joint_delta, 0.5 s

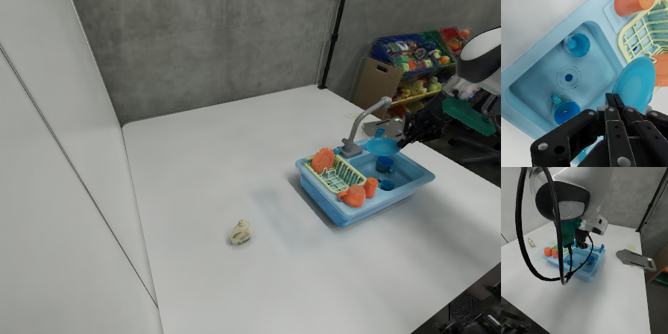R joints -48 30 28 -119 17 151 4, 599 -158 214, 24 31 -92, 60 70 39, 4. Camera 285 537 640, 66 -36 -66, -47 -88 2

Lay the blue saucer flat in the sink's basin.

R548611453539483593538496
